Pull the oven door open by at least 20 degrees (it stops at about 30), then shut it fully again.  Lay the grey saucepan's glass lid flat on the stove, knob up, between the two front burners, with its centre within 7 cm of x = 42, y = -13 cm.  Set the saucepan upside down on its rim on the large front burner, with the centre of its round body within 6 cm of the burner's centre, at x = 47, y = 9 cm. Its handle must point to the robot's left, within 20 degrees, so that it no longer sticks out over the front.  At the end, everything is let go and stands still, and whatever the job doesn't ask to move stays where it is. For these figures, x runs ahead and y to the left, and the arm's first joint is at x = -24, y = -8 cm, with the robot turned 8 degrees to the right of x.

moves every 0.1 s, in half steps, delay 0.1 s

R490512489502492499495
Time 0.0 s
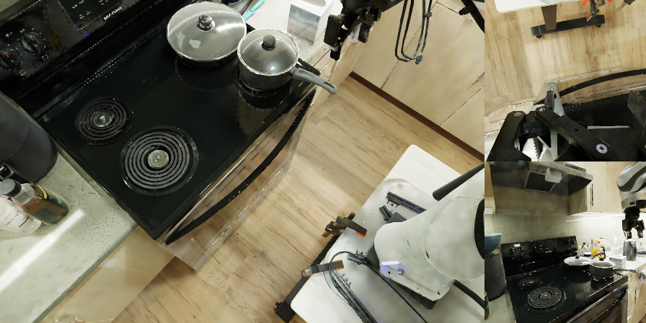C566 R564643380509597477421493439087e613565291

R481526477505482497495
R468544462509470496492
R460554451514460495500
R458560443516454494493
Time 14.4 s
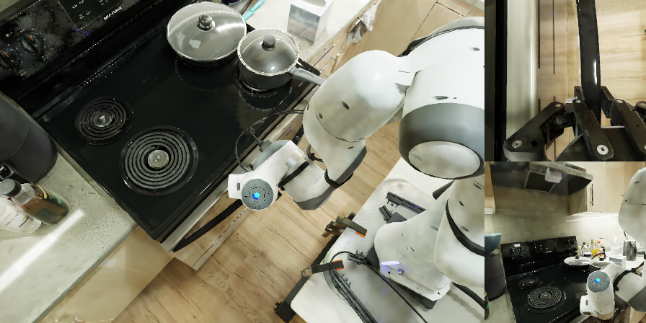C566 R519740342511589545571524434026e568582309

R439482557514500510490
R447484549513500507490
R452486546513500507490
R455486543513500507490
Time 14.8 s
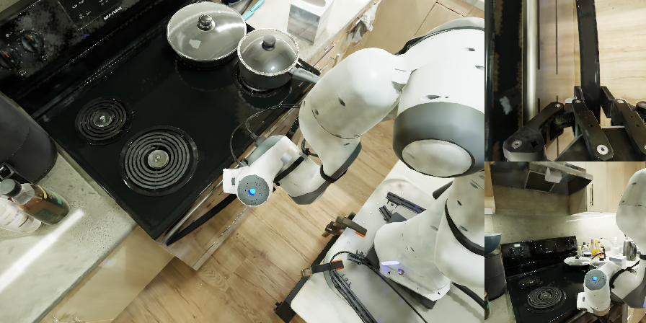C566 R515739346508588547571528435026e568583309

R455486543513500507490
R455486543511500505490
R454486545511500505490
R454486545511500505490
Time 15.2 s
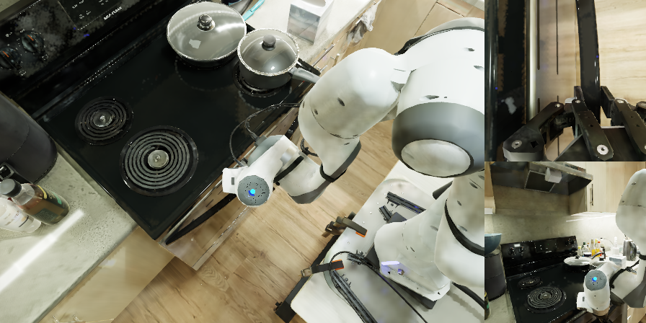C566 R514739346508588548570529435026e567583309

R454486545511500505490
R454486545511500505490
R454486545511500505490
R454486545511500505490
R454486545511500505490
R454486545511500505490
R454486545511500505490
R471494528513500507490
R485500511514500510490
R490500508515500508520
R495500503511500505520
R496496501508500502519
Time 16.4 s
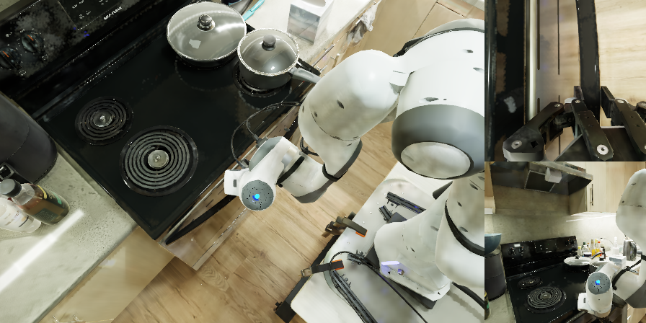C566 R514740346505586551569534436030e567583309

R497492497506500499513
R498478491504500499505
R497466485
R499440471
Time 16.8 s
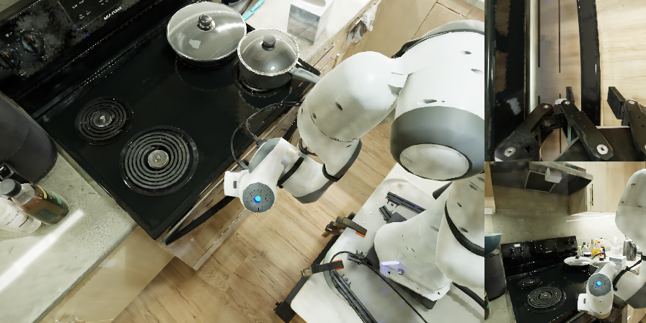C566 R514740346504586551569535437046e567583308

R500414457
R507380444503500497500
R516352440503500497500
R528330453499502498500
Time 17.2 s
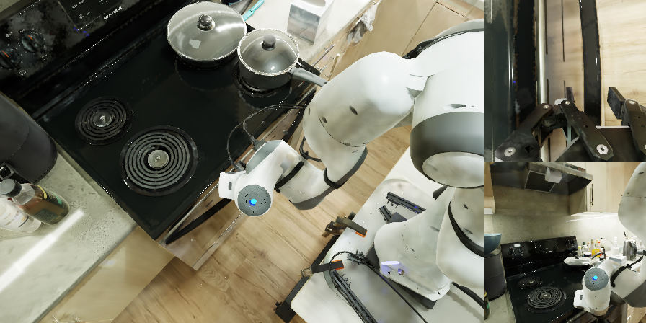C566 R510732341503587550567535435046e572579304

R536364469
R543360482497502497500
R550358496491506496500
R552344508484510496500
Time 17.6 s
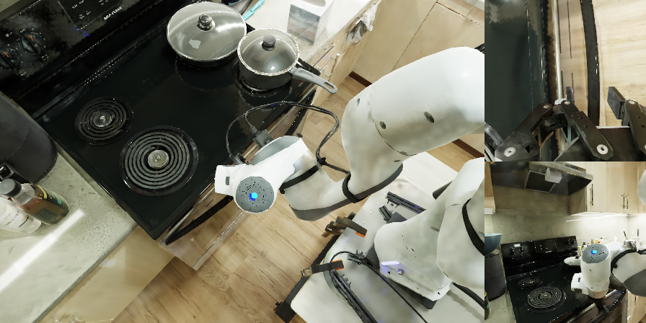C566 R509712337502588548565535432046e587570295

R551334527482510500500
R555334544479512501500
R559350563477512503506
R556366577472512504506
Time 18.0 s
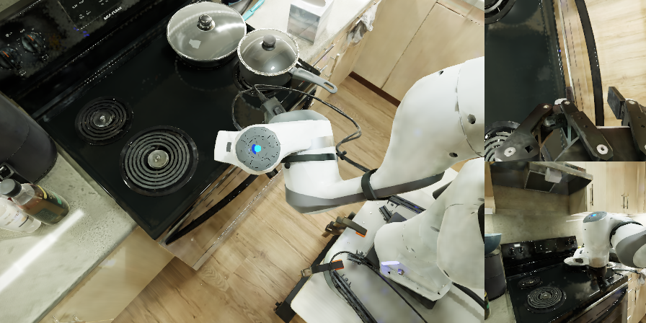C566 R513690342504592540559530425047e603565287

R546386593472510504507
R537402605473510502500
R526426599475508500507
R518446589478506499500
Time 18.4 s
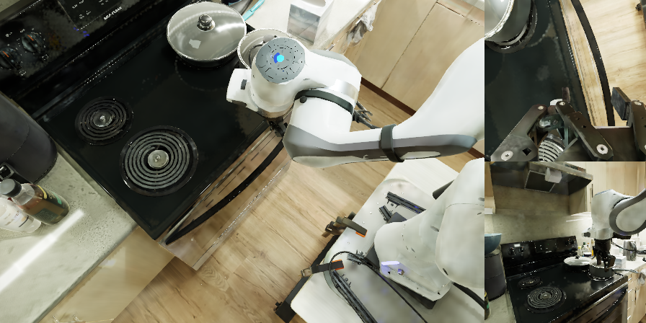C566 R519672359503596529551524417055e613565285

R509460576478504499500
R502478552482500498500
R500482553482500498500
R498484559482500498500
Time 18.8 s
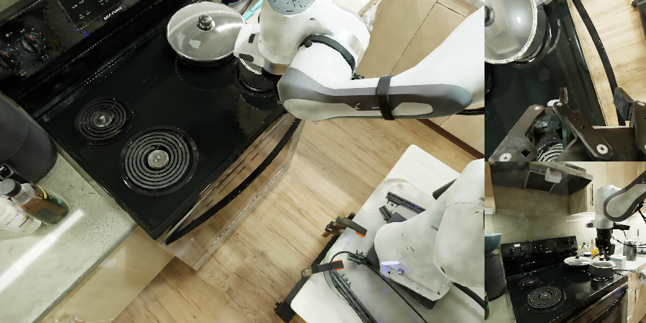C566 R522665372502597524547520414059e612565288

R500480570480502499500
R499484555482500500500
R498484561482500500507
R495486563482500500507
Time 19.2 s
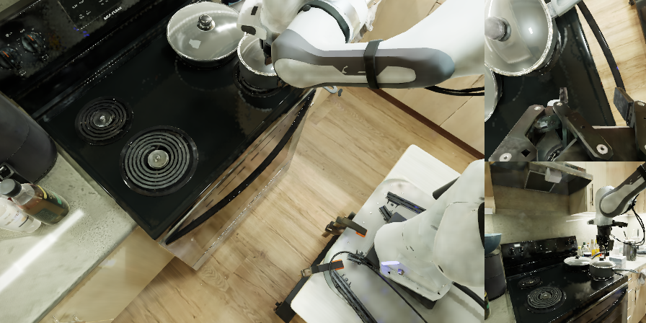C566 R523662384502598518544516411060e606566293

R495484573482500500505
R494488558484498500500
R492490562484498500500
R491490564481498502500
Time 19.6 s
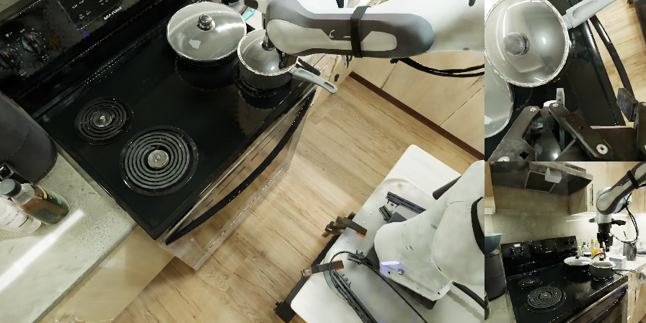C566 R524660395502599514541512409066e601567299

R491488574481498502500
R490490559483498502500
R487492563483498502500
R484494558483498502500
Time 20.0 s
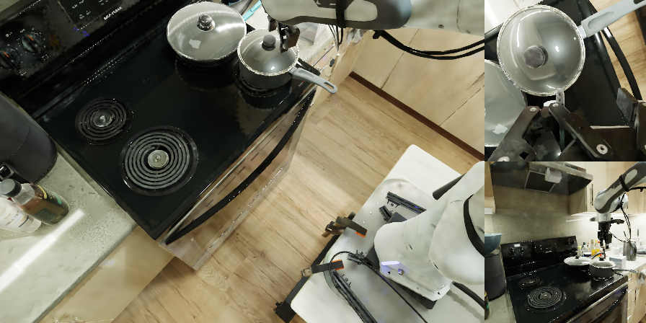C566 R526658406502599510538509408066e596569304

R485492556485496503500
R486492552485496503500
R484494531487494503500
R482496523487494503500
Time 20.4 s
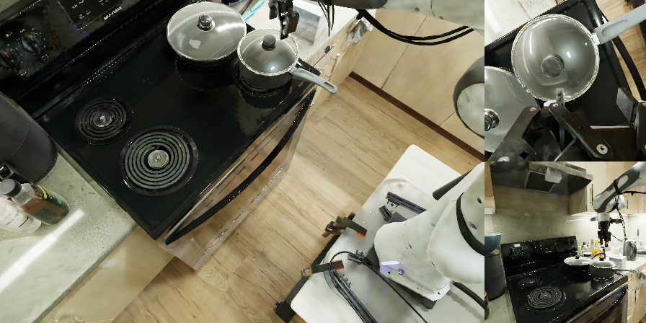C566 R526658417502600507536506407066e590573312

R482496516489494504500
R482494514489494504500
R483494510489494504500
R486494509488494505500
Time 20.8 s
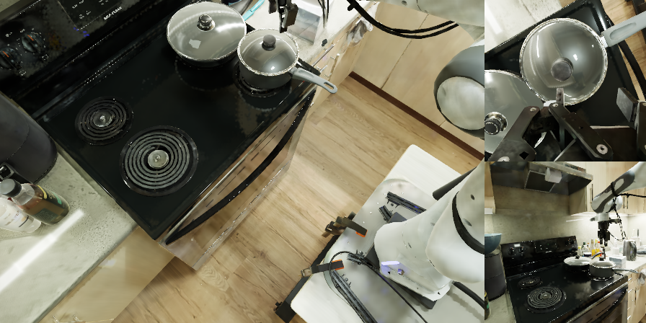C566 R526657421502600506535505407066e587575315

R484496506488494505500
R486496507488494505500
R485496505489494504500
R484496498489492504500
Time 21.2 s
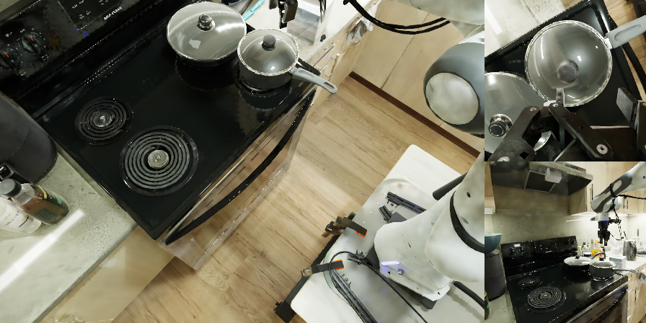C566 R526657425502600504534504406066e585577318

R483496492491492504500
R482496488491492504500
R485496484491492504500
R485496484490492506500
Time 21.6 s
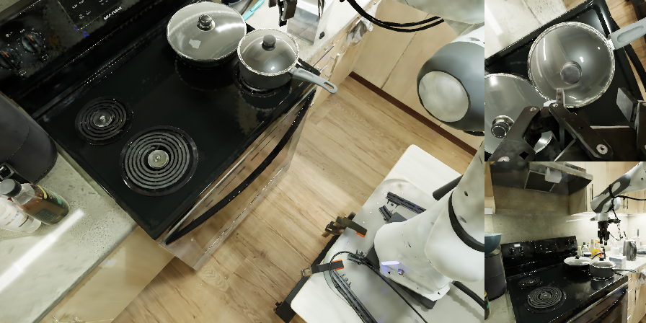C566 R526657426502600504534503406066e585578319

R486496482490492506500
R489496487493494504500
R492498492495496503500
R495500497
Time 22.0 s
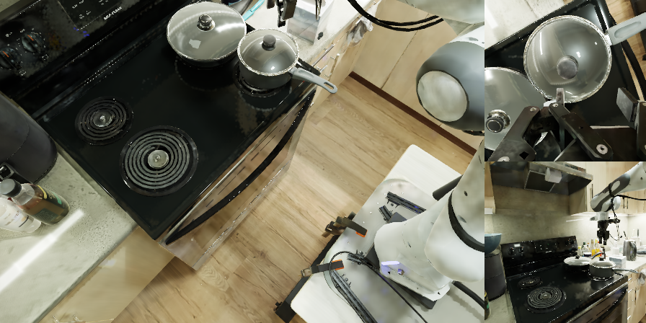C566 R525657425500600501537501407066e584578320

hold
hold
hold
hold
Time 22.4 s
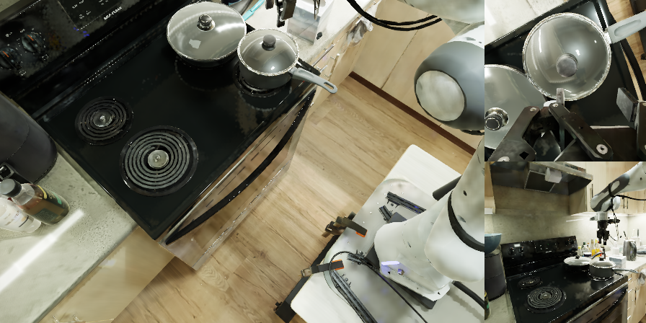C566 R524657424500600500538500407066e584579320

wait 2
R498524508
R497548520
R495574528
R494592535
R492584533
R492586527
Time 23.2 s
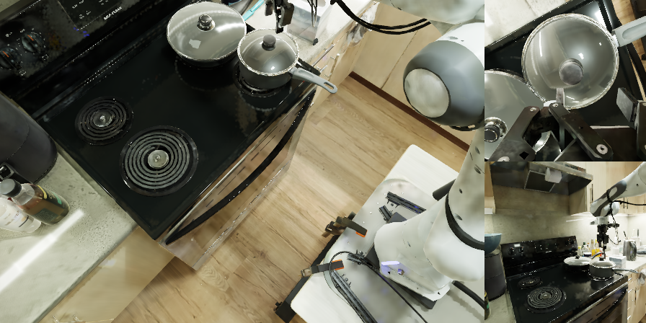C566 R524666427500600499537499407066e582582323

R491586522
R492564515
R496562509
R499560506
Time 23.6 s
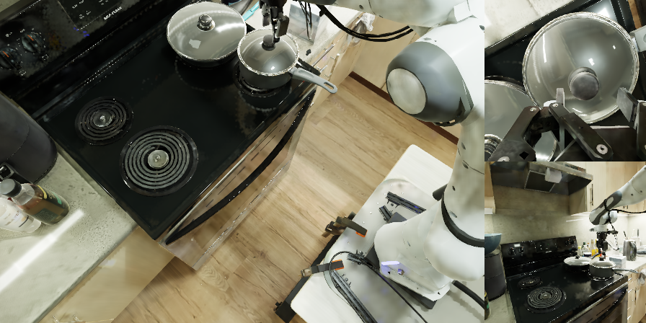C566 R524678430501600498537498407066e579586327

R500552502
R500548500
R500532498
R499518498
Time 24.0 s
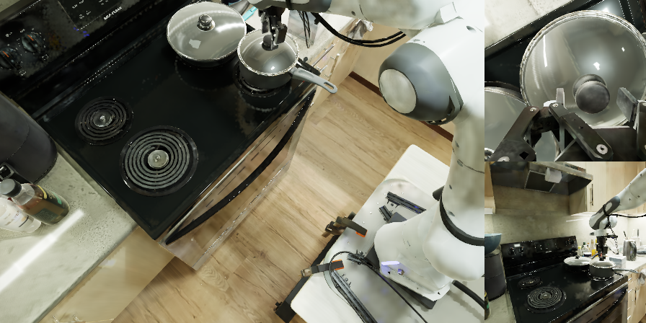C566 R523685431501600498537498407066e577588329

R499508496503500503483
R499502496503500503483
R501500496503500503460
R501500496504500501460
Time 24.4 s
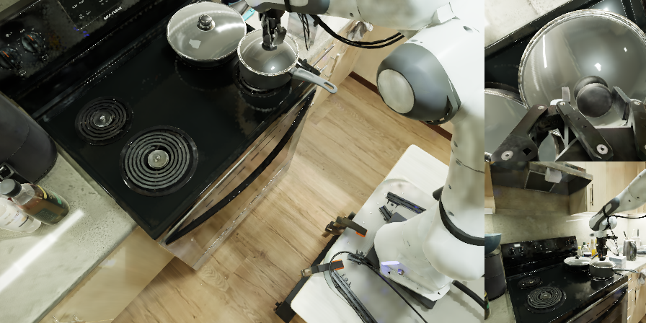C566 R523687431501600498537498407050e577588329

R501498496504500501460
R501498494502500500460
R501490494502500500460
R501484494502500500460
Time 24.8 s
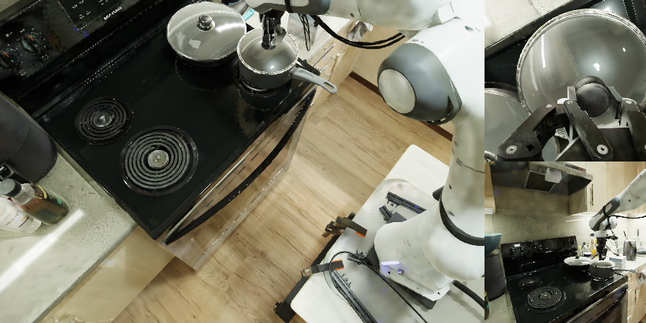C566 R523687431500600499537499407041e577588329

R501462494
R501440494
R501416494
R503398495
R504412493
